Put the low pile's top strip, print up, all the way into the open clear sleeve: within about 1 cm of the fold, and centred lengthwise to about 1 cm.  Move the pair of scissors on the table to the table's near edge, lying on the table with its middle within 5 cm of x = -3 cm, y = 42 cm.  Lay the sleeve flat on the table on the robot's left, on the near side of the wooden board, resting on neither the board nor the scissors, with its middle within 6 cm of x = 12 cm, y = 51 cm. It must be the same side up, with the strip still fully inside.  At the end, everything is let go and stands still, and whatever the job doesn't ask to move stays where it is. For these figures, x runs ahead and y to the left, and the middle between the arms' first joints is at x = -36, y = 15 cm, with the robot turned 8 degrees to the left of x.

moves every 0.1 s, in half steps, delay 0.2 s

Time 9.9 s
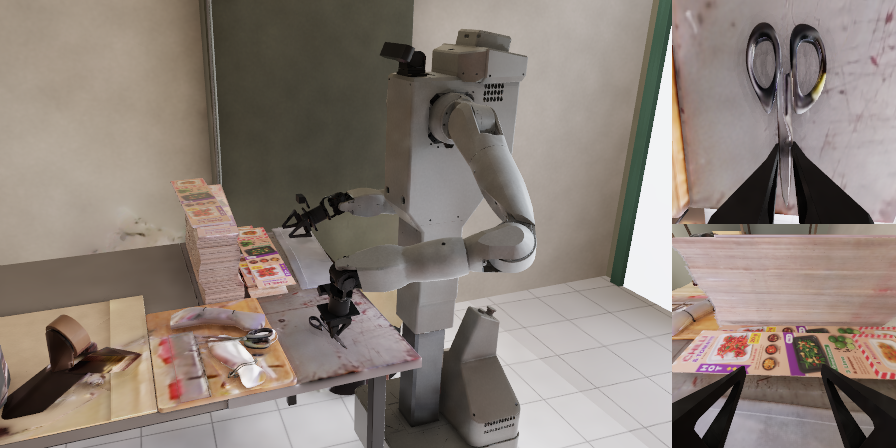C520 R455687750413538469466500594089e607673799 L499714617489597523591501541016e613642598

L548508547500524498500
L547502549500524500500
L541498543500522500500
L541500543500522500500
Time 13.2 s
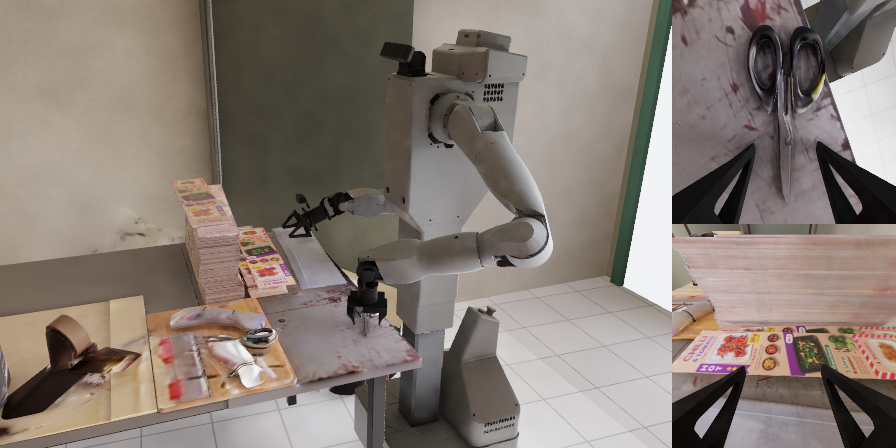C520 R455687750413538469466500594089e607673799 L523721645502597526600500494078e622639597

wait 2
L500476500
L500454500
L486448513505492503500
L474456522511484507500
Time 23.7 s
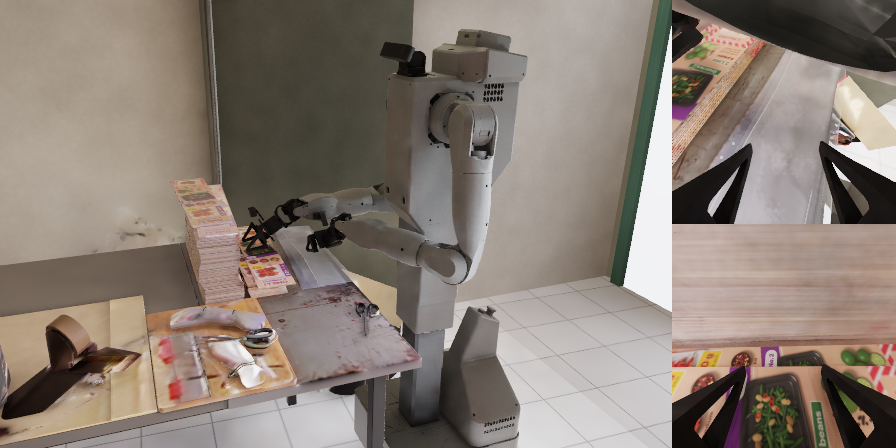C520 R417703756420553474469500595089e559678817 L481709767450563559578504562078e596683671

hold
hold
Re493496513 Le501500502
Re488490524 Le501500502
Re491492520 Le494498490
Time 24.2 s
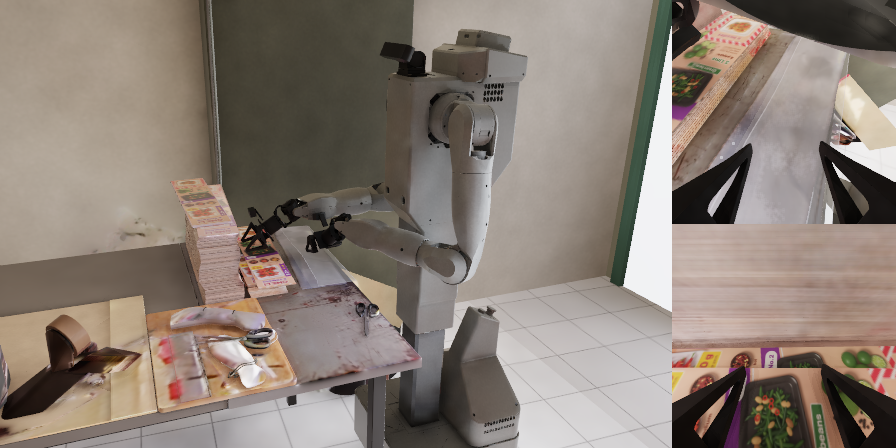C520 R416703756419553474470500595089e557677818 L480709767450563559578504562078e595683671

R497510503 L501520504
R498512501e490494514 L501522502e500500498
R500510498e490494514 L501518496e497498489
R501514494 L502522500500498500500
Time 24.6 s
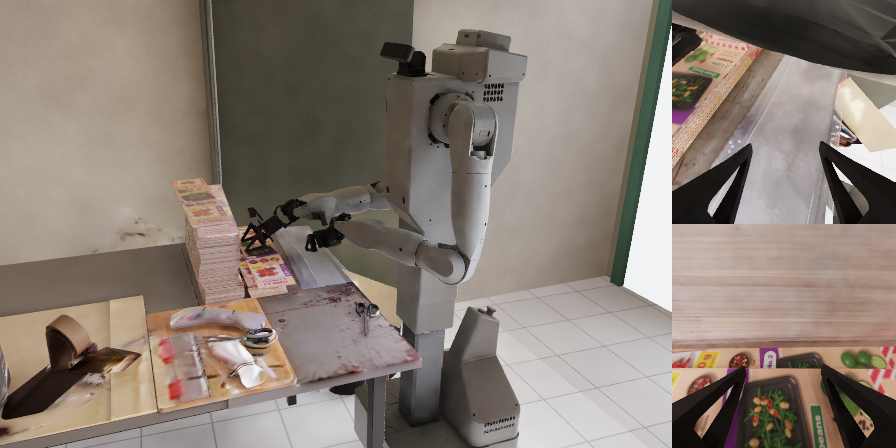C520 R416704756419553474469500595089e556677821 L480711768449562559578505562078e594683670

R499508498e489492518 L504520501e501500496
R501512496 L504526499
R503518497 L507530498
R500520500 L509534496
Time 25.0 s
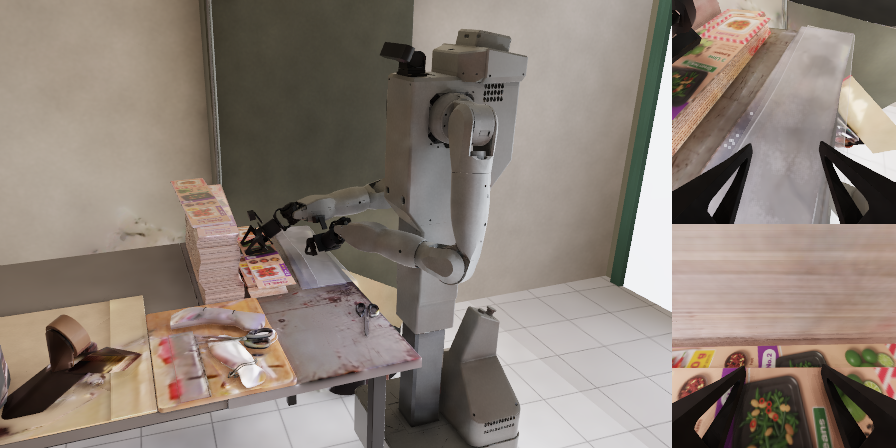C520 R416707756420553474469500595089e555676822 L480713768449562559578505563078e594683670

R502520499 L507522496
R511514499 L509518496
R518512502 L510520494
R520510503 L512524493
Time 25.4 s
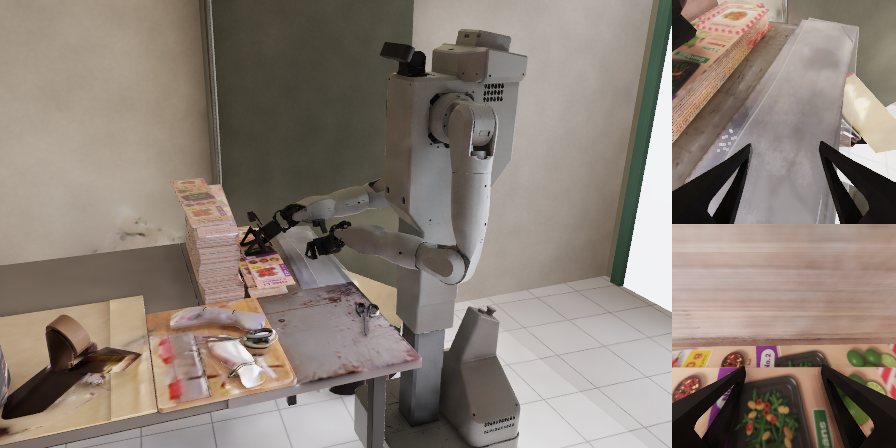C520 R415707756419552474469500595089e555676823 L480716768448562559578505563078e595683670

R521510505 L512524493
R521510505 L510522492
R521510507 L510522492497498495500
R517510504 L510522492497498495500
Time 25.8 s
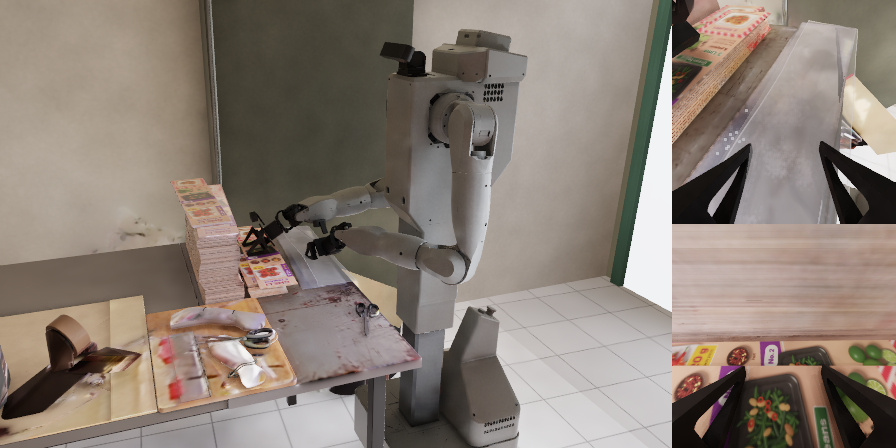C520 R418707756419552473469500595089e556675823 L480716768447560560578505563078e595683670

R512510503 L510522492497498495500
R508510500 L508520492497498495500
R508510500 L508520492497500495500
R508510500 L508518492
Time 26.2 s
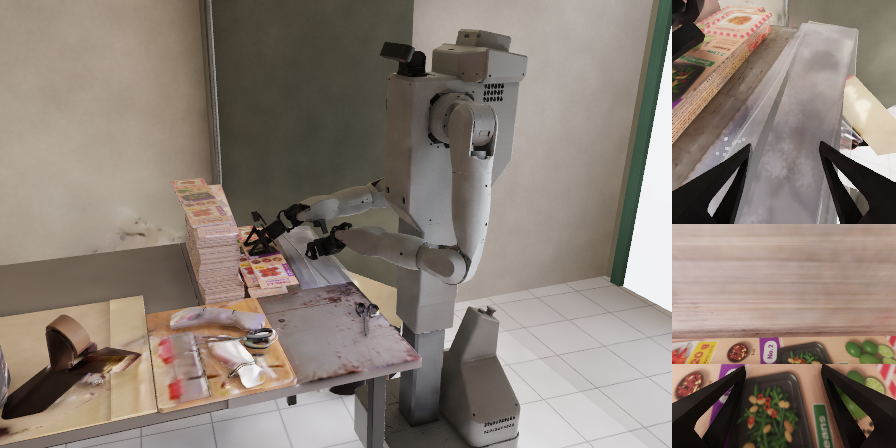C520 R419707757419552473469500595089e558675824 L480716768447560560577506563078e595683670

R506508500 L508516494
R506508500 L506512493
R504508499 L505510495
R504508499 L505510495
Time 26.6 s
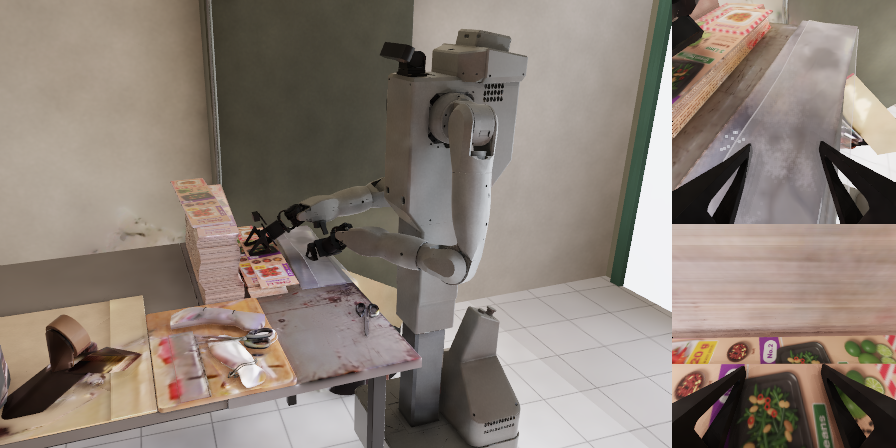C520 R419707757419552474469500595089e558675825 L480717768447561560577505563079e596683670

R504506499 L505512495
R504506499 L505512495
R504506501 L505510495
R502506500 L505512495
R502504500 L505512495
R502504500 L505510495
R502504500 L505510495
R502504500 L505512495
R502504500 L505512495
R502504500 L505510495
L505510495
L505512495
L505512495
L505510495
R508504502 L506514493
R516506504 L508518492
R529506507 L513516481
R539506510502498500500 L519516472
R545506511 L523518465
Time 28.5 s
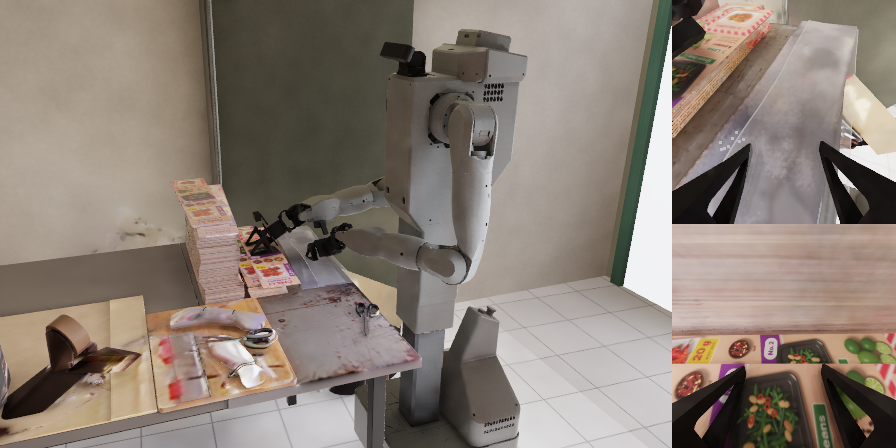C520 R421707757419552473469500595089e560674826 L480717768447560560578505563079e596683669

R544508515 L524518463
R526508513 L524518463497502495500
R510506511 L524516463497502495500
R500506508 L522516460
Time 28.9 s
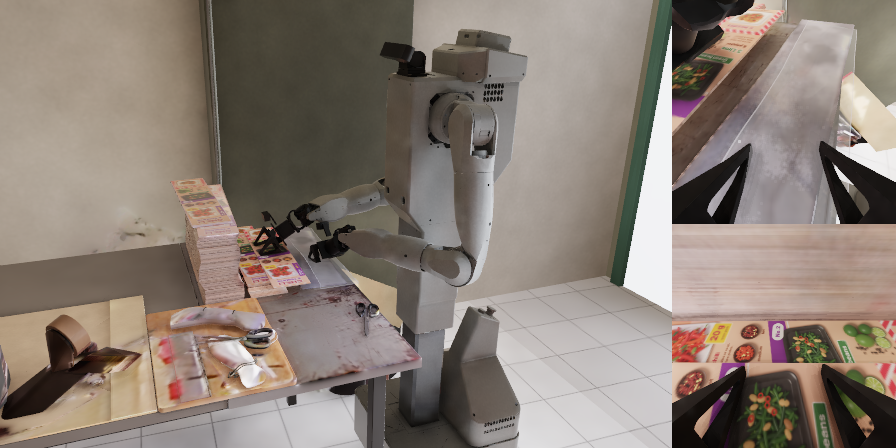C520 R429708757419551472468501595089e565673829 L483717763448560561578505562079e599682665

R500506508 L522518460
R500506508 L521518464495502497500
R500506508 L520518468
R500506508 L518518471
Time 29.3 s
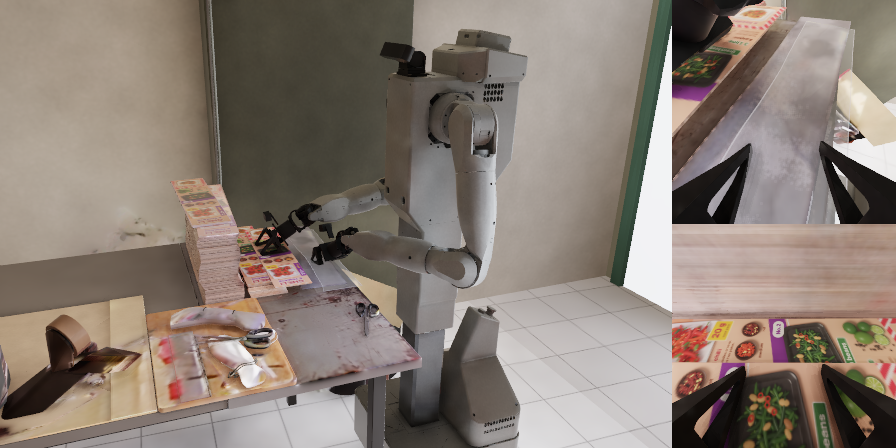C520 R429708758419551472468501595089e566673829 L486717758449560561579505562079e602681660

R500506508 L512518478
R500506508 L514516479
R500506508 L514516477
R500506508 L517518475
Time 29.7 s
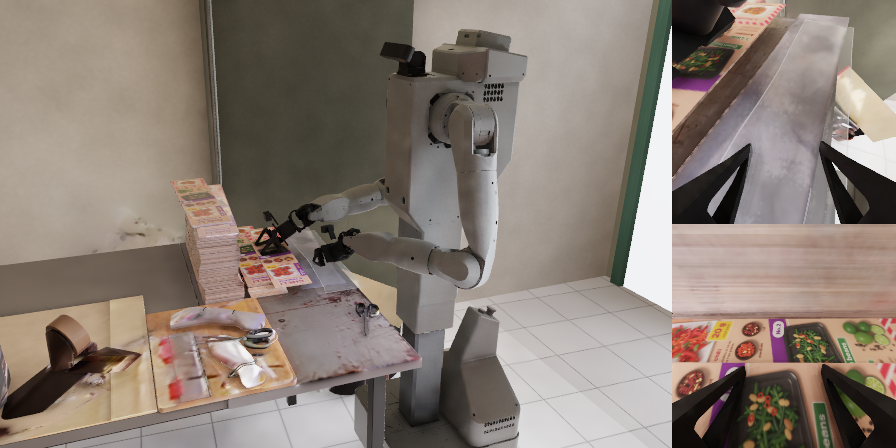C520 R429708758419551472468501595089e566673829 L488717755449560561579505561079e603681657

R500506508 L516518477
R500506508 L513518481
R500506508 L510516486
R500506508 L509516490
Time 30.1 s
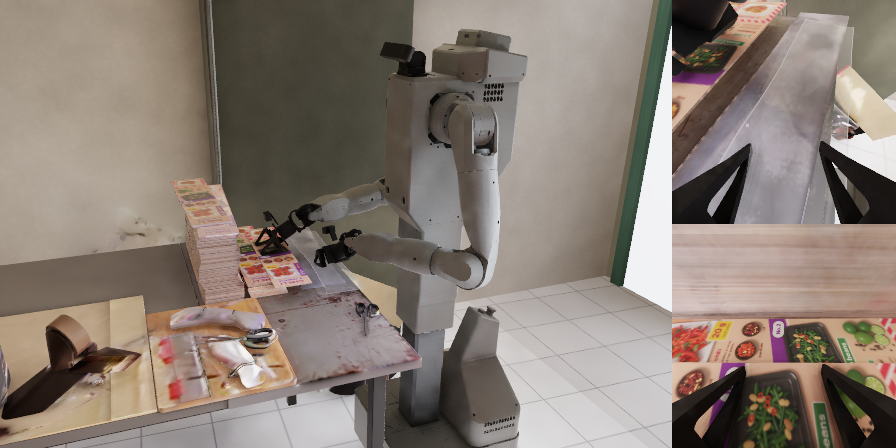C520 R429708758419551472468501595089e566673829 L489717753449560561579505561079e604680656

R500506508 L509516490
R500506508 L509516490
R500506508 L509516490
R500506508 L509516490
R500506508 L509516490
R500506508 L509518490
R498506508 L509518490
R500506508 L509516490
R500506508 L509516490
R500506508 L507516489
R507506514 L503516488497502497500
R512508518 L497516487
R515508520 L493516486
R510508517 L493516488
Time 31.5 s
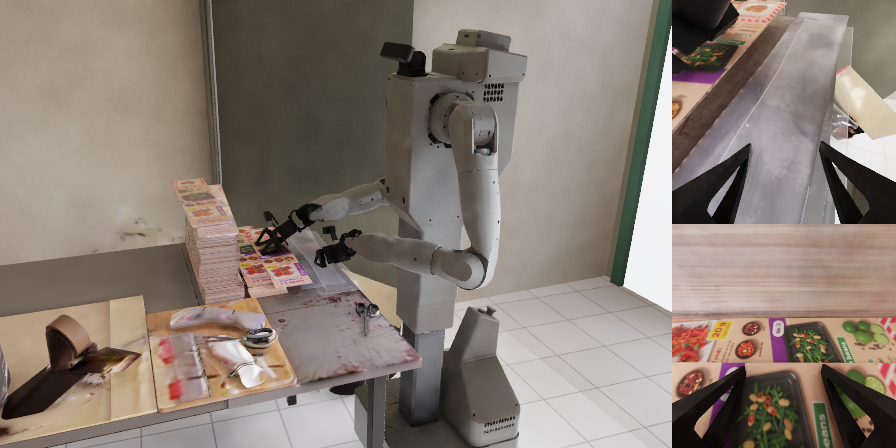C520 R430708758419551472468500595089e567673830 L489717753450561562580505560079e604680655

R509508515 L493516488
R510508517 L490516489
R512510519 L486516488497500497500
R514510520 L485516488
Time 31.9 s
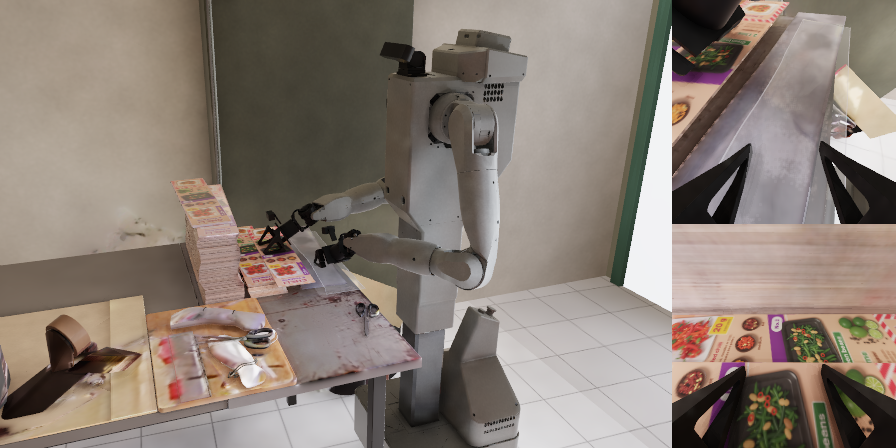C520 R432708760419551472467500595089e569672831 L488717753451561562580504559079e603680655

R508510517 L489516487
R503510513 L494516490
R499510510 L497518489
R499508510 L497518489
